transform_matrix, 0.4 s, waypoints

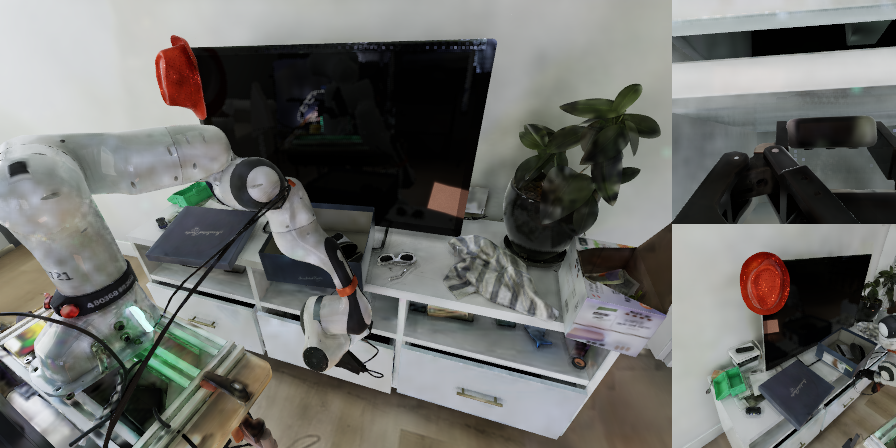R 493 -299 31, 86 9 -50, -8 100 5, 59. Camera -174 -631 906, 71 42 -56, 48 -88 -5
matrix: -0.498 -0.079 0.864 0.493 0.005 0.996 0.093 -0.299 -0.867 0.051 -0.495 0.031; gripper: 0.059

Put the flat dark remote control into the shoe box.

matrix: -0.483 -0.064 0.873 0.471 -0.001 0.997 0.073 -0.296 -0.876 0.034 -0.482 0.057; gripper: 0.019
